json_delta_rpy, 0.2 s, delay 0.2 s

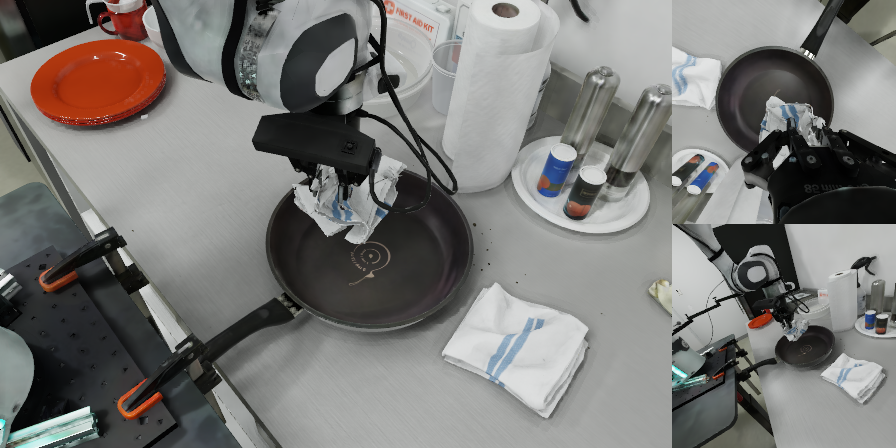R 482 -23 153, -2 -1 -100, -50 87 0, 33. Camera 123 -436 750, 42 47 -78, 75 -67 0

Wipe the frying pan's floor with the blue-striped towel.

{"arm": {"position": {"x": 0.2, "y": 0.5, "z": -17.3}, "rotation": {"roll": -3.6, "pitch": 6.5, "yaw": -0.3}, "grip": 0.00}}
